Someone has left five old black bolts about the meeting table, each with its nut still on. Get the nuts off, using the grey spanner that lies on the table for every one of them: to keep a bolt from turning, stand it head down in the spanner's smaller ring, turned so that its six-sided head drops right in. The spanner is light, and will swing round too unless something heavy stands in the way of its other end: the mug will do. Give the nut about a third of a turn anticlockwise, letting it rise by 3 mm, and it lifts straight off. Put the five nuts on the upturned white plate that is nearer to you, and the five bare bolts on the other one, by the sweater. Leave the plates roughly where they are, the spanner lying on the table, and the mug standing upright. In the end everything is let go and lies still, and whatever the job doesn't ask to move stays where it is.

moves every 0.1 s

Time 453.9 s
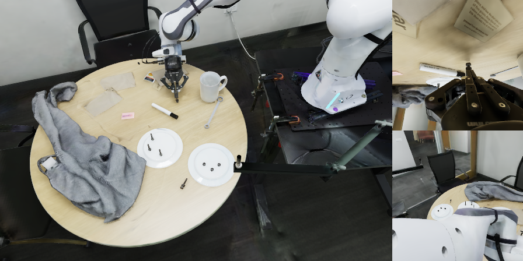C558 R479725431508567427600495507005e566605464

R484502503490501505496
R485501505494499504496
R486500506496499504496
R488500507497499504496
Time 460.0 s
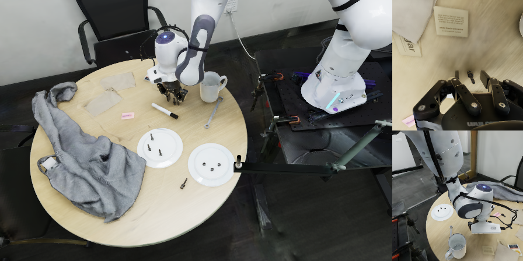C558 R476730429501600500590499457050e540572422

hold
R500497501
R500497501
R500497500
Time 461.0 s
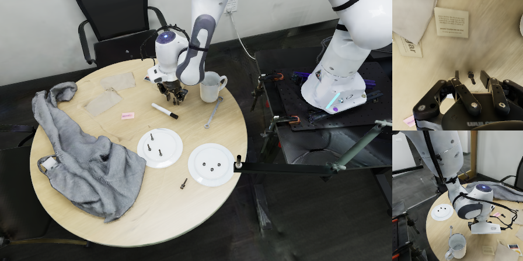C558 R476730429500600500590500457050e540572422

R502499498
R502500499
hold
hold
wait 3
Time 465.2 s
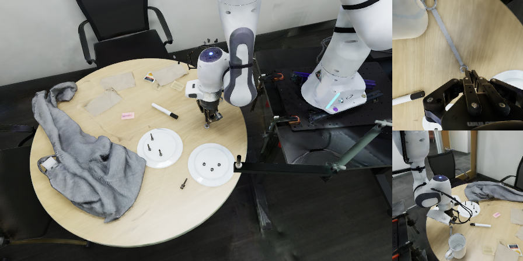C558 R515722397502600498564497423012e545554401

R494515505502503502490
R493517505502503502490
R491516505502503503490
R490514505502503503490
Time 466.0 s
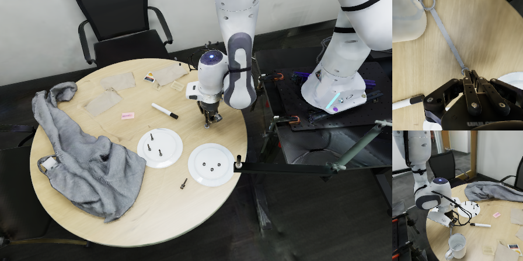C558 R514725398501600499563498422012e543557401

R493507502
R497505500
R499502500
hold
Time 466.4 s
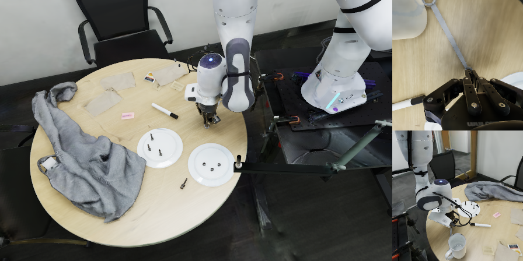C558 R513727398500600500562500421012e542560399

R501498501
R501497501
R501497500
R501497500
R501497500
R501497500
R501497500
R501497500
R501497500
R501498500
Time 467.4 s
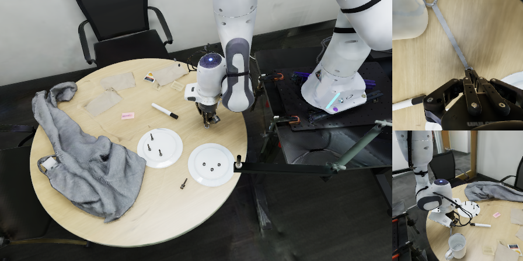C558 R512727398500600500562500421012e542560399

R502498500
R503498500
R503499500
R502499499
hold
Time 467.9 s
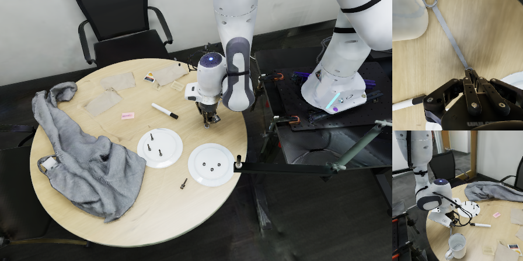C558 R513727398500600500562500421012e542559399

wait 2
R501501498
R501501498
R501502498
R500502498
R500503499
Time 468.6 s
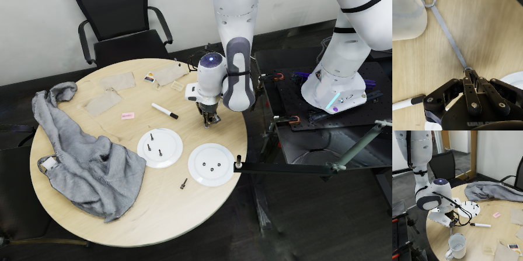C558 R513727398500600500562500421012e542559399

R500504500
R500504500
R500505500
R500505500
R500506500
R500507500
R500508500
R500509500
R500510500
R500511500
R499512500
R498511500
R498511500
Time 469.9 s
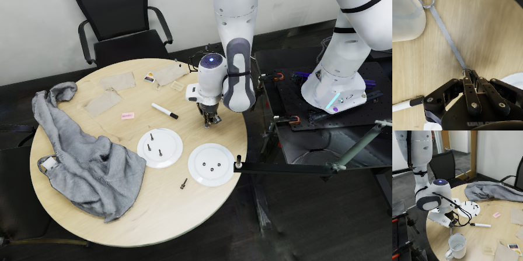C558 R514727398501600500562499421012e542560399

R497510500
R496510500
R496509500
R496509500
R495509500
R495508500
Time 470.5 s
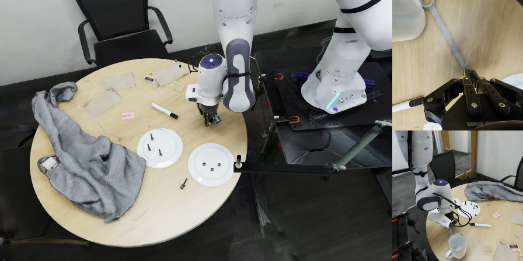C558 R514728398501600500562499421012e542560399

R497507500
R498506500
hold
hold
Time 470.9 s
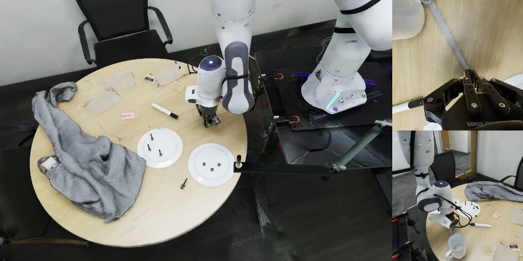C558 R513730398500600500562500421012e541562399

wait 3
R504500504500492500490
R506500509500484500490
R506500509500470500490
R507500508500459500490
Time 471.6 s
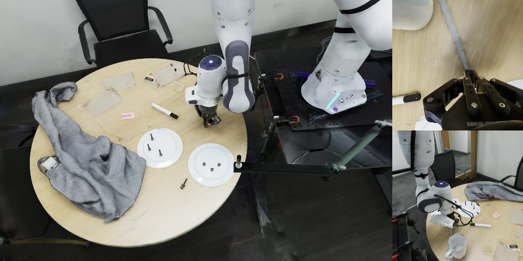C558 R513730398500600499575500433012e541562400

R507500508501448500490
R507500507501442499490
R507500506501438499490
R506499505501436499490
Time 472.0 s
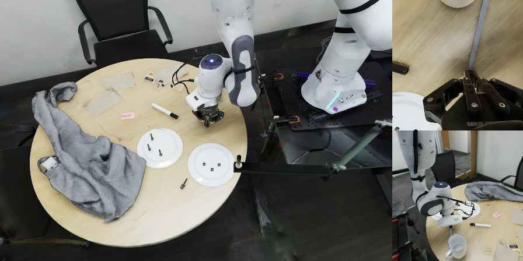C558 R513730398499600499599501484012e541562402

R505499505501435499490
R504499506502435499490
R504499506502435499490
R504499506502434499490
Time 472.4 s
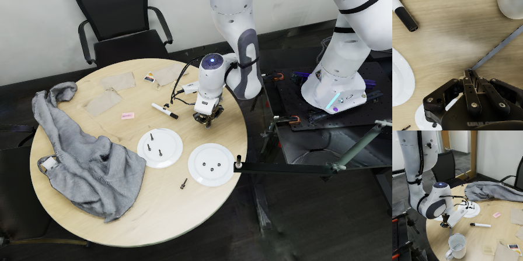C558 R513730398498600498588502548012e541563404

R504499506503434499490
R504499507503434499490
R505500507503436499490e501499512
R505500507503438499490
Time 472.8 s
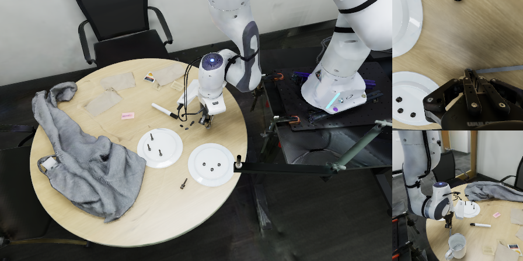C558 R513729398499600497540503592012e541563406

R504500508503445499490
R503500508503450499490
R502500507503460499490
R503500506503467499490
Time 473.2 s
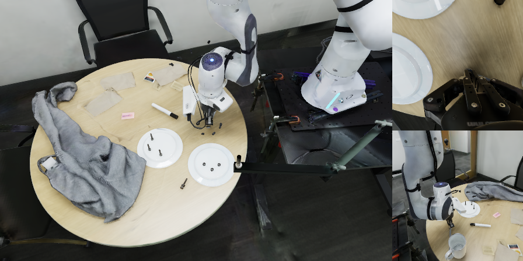C558 R514729398499600497494503600012e541563410

R503498507503478499490
R504497507503487499490
R504494507503493499490
R505491507503495499490
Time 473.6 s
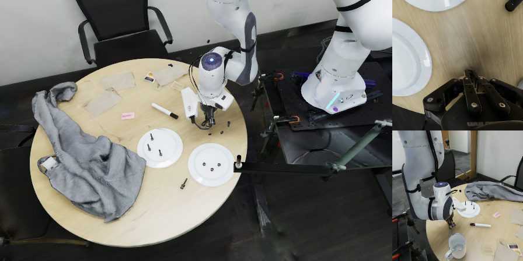C558 R514729398499600497482503598012e541563412

R505487507503496499490
R506483507503497499490
R506478507503497499490
R506474507503498499490
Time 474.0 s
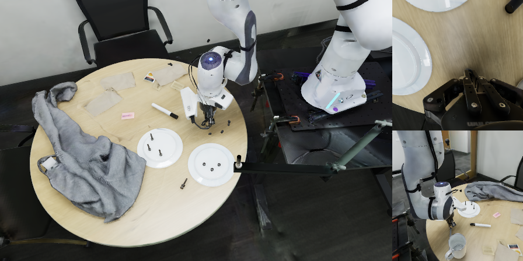C558 R513729398500600497480503598012e542562414

R508470506503498499490
R509468506504499499490e519467504
R511463506504499499490
R512459505504499499490
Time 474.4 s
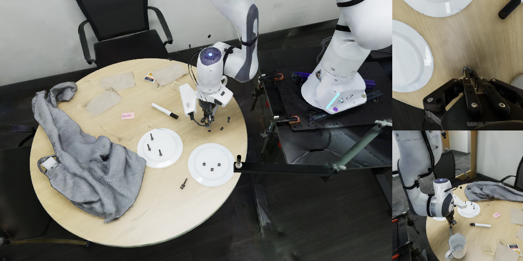C558 R512724398499600497480503598012e545558417

R514463495503504498490
R516468485503510498490
R519476473503516498490
R521482464504521498490
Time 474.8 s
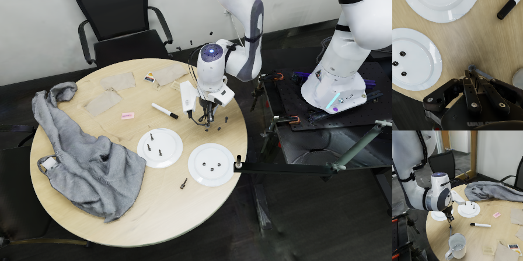C558 R513718393499600496490504599012e547553415

R520485457504525498490
R518486455504526498490
R516486457504527499490
R515487460504527500490
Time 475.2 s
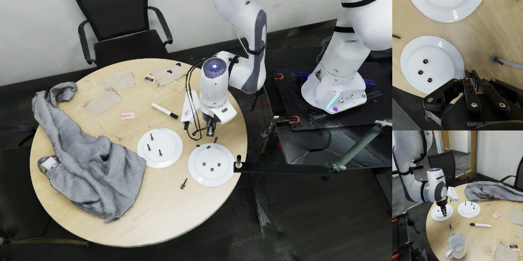C558 R516718377501600497515503599012e546552403

R515487462504528500490
R514487461503528500490
R513496466502525501490
R511503475502520501490
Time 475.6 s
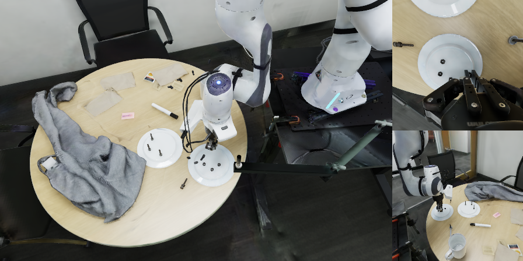C558 R519718364501600499540501592012e547553391

R510509482502516501490
R507511489501512500490
R503514495501508501490
R500514499501505501490
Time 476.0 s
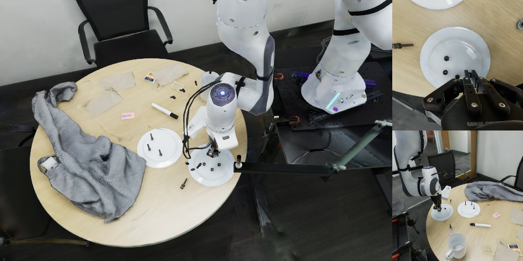C558 R521722359501600500550500587012e546555384

R499513502501503501490
R499511501
R499509500
R498507500
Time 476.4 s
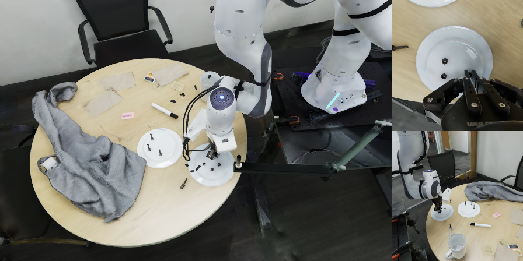C558 R521726359502600500550499586012e545559381

R499506500
R499506500
R499503501
hold
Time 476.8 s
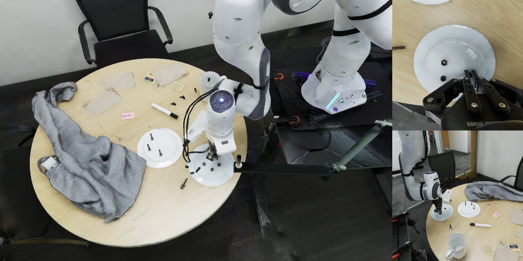C558 R521729359502600500550499586012e544562380

R498498501
R498496501
R498496501
R499496500
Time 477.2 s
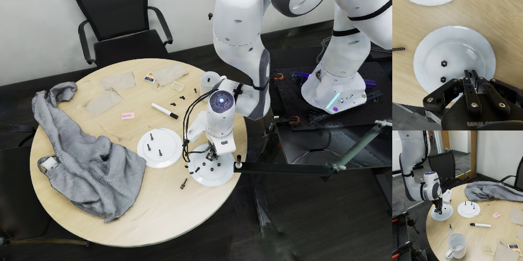C558 R521729359501600500551500586012e544562379

R500496500
R501496500
R501496501
R501496501
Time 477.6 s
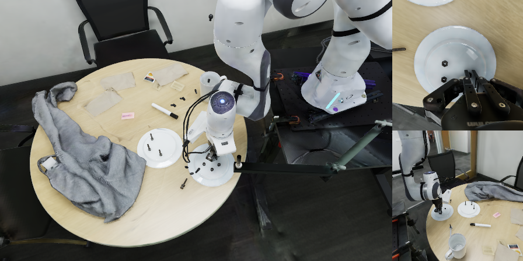C558 R521729359500600500551500586012e544562378

R501496501
R501496501
R502497501
R503498502
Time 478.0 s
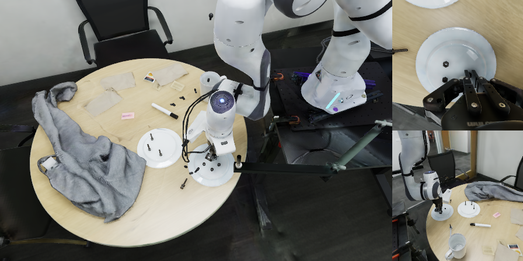C558 R520729359500600500552500586012e544562378

R503499502
R503499502
hold
hold
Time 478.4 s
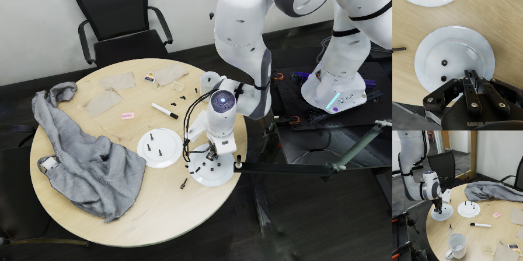C558 R521728359500600500552500586012e545561378

hold
hold
hold
R499500500500500500514
R500500500500500500514
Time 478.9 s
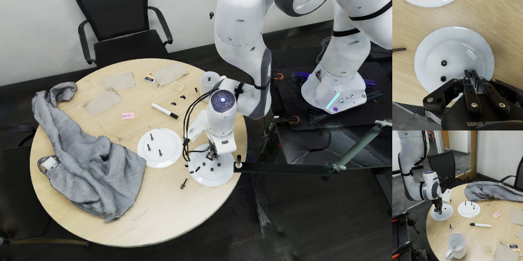C558 R521728360500600500552500586016e545561378

R500500499500500500513
R500501499
hold
hold
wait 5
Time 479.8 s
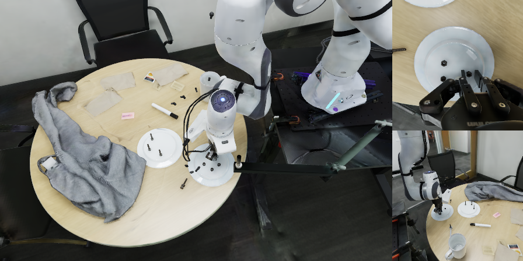C558 R521728360500600500552500586026e545561378

R500491500500500500514
R500482500500500500514
R499466506500506500511
R498453514500511500500
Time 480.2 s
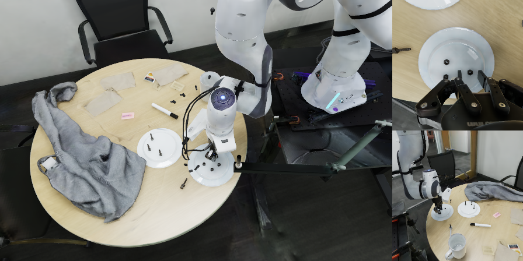C558 R520724359500600499553501585040e546558380

R497459525501518499500
R498470532501524499500
R500483534501527499500
R502493532501528498500
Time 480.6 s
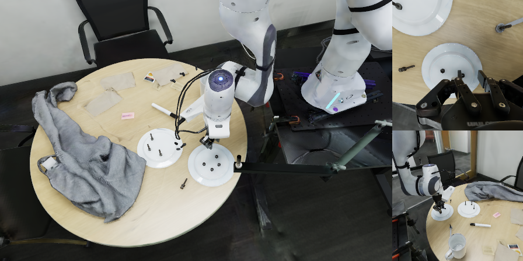C558 R518716367499600499570501571040e549550389

R500497530501528498500
R498498530501528499500
R496498531501529499500
R495498531500529500500
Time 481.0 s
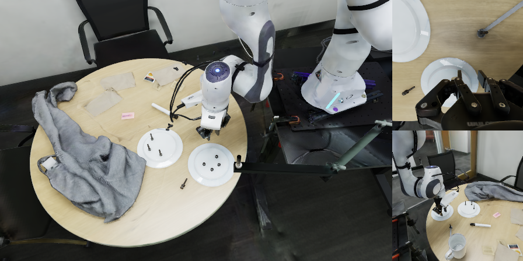C558 R517716376500600500587499550040e548550393

R495497530500529500500
R495497531500529500500
R495497530499529501500
R495497530499529501500
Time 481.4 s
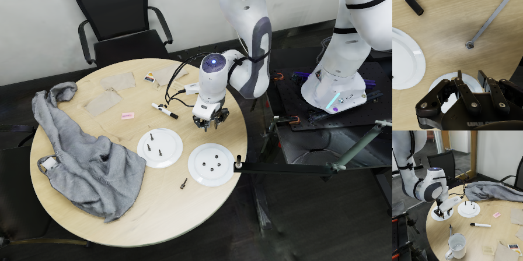C558 R515716385501600501597499524040e548549398

R494497530499529501500
R494497530499529501500
R495504526499526501500
R496510520499521501500
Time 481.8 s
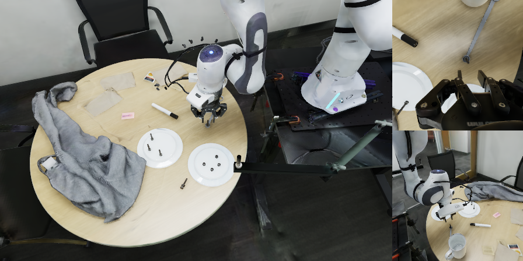C558 R513716394501600501600499498040e548550402

R497514514499517501500
R498519507499512500500
R498521504499508500500
R496521502500505501500
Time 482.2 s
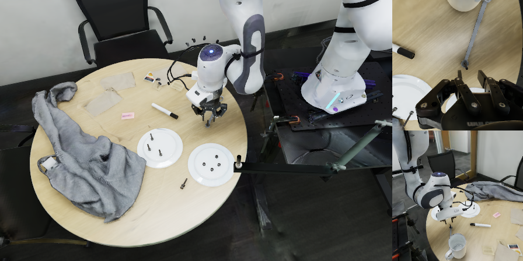C558 R514719397501600500599499488040e547551403

R494520502500503501500
R493519502
R493519502
R492518502
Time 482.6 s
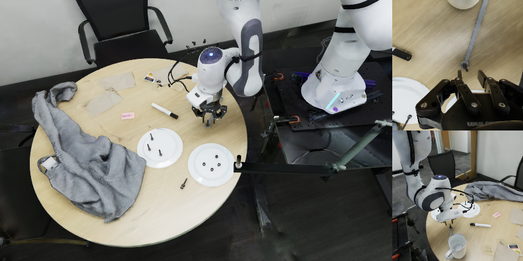C558 R514722397502600500599498488040e545554403

R493516502
R493513502
R493510502
R493509502
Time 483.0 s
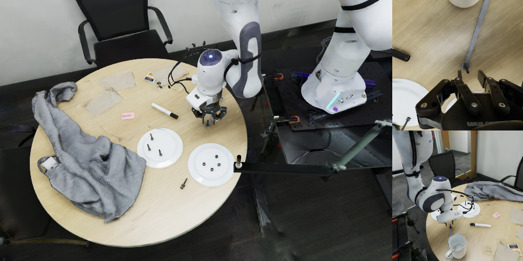C558 R514724397502600499599498488040e544556403

R493508502
R495507502
R497506501
R499504501
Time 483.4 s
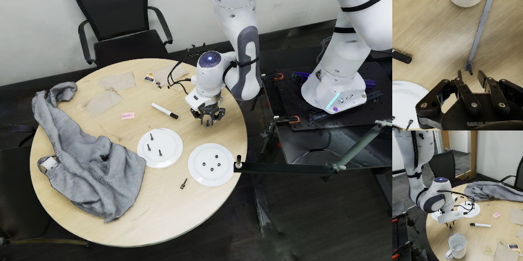C558 R513725397501600500599499486040e543558402

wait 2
R500498501
R500498500
R500498500
R500498500
R500498500
R500498500
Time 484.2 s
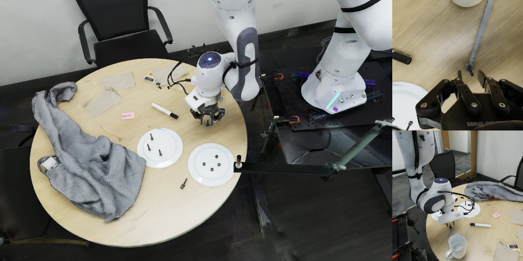C558 R513726397500600500599500486040e543559402

R500498500
R500498500
R500498500
R501498500
R501498500
R501498500
R501498500
R501498500
R502499500
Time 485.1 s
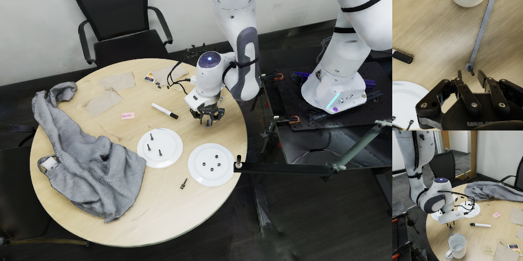C558 R512726397500600500599500486040e543558402

R502499500
R503500500
R503500500
R503500500
R502499499
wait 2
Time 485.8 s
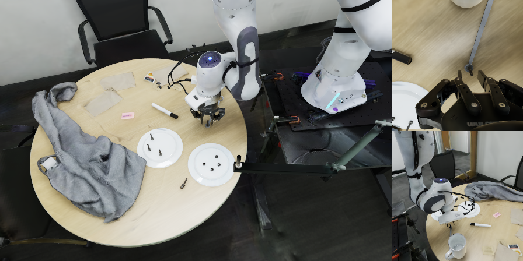C558 R513726397500600500599500486040e543558402

hold
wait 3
R502501503500500500494
R504501506500500500494
R503501505500500500462
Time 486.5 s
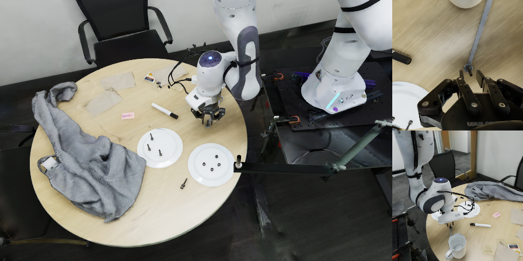C558 R513725398501600500599499486032e543558402

R502500504500500500467
R500500502500500501471
R499500501500500501481
R499500500500500501491
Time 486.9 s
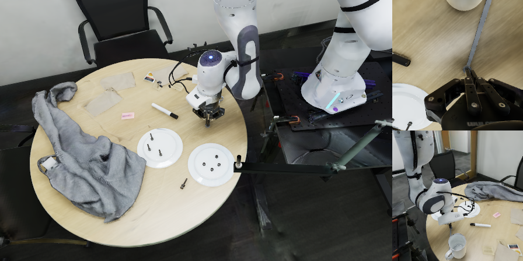C558 R514725398501600500599499486007e543558403

R499500500500500501494
R499500500500500501494
R499500500500500501494
hold
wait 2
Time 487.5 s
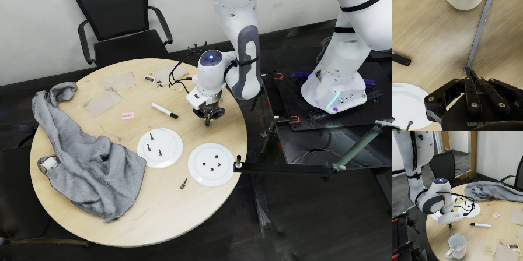C558 R514725398500600500599500486007e543558403

hold
R502497501
R504495501
R504477500
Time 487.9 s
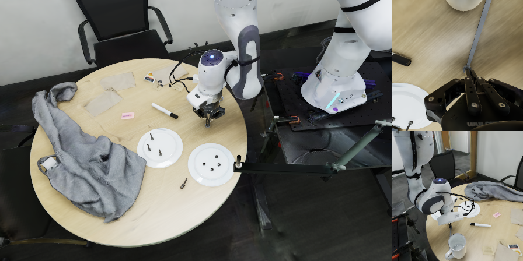C558 R514725398500600500599500486007e544557403

R503459500
R502462500
R503471501
R506484501
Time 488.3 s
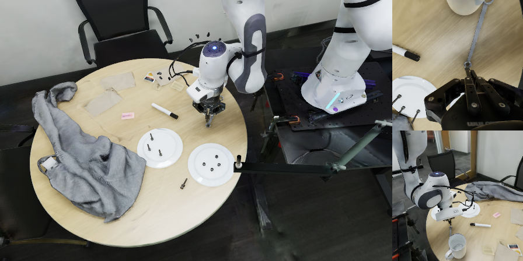C558 R513716398497600500599503485007e548550403

R507494501500499497494
R506499500500499496494
R504500500500499497494
hold
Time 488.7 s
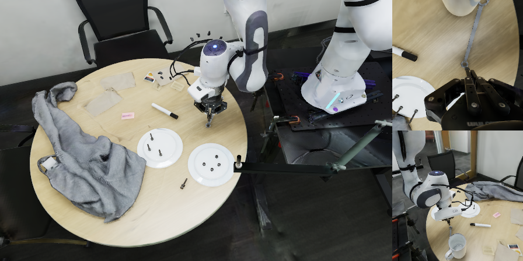C558 R515715398499600500599500485007e549548404

R499499501
R498499501
hold
R498500500
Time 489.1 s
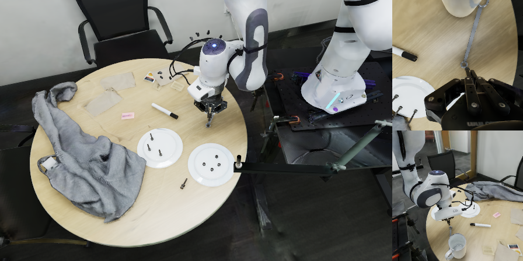C558 R515715399500600500599500486007e550548404

R498501500
R498501500
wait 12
R496500496500503500494
R491499493500506500494
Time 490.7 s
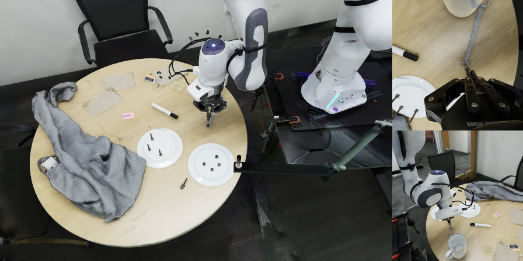C558 R514714398500600500599500485007e550548404

R479499484500513500494
R468499478500520500494
R473500481500517499494
R470501478500519499494
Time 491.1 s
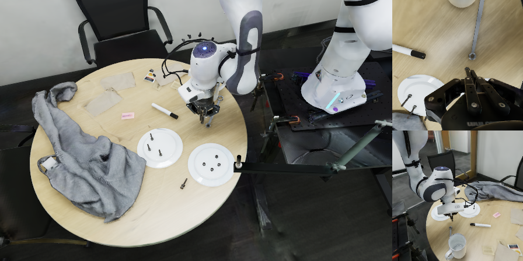C558 R507713393500600500596500472007e549548403

R468503477500521499494
R475504482500517500494
R471504479500519500494
R469504476500522500494
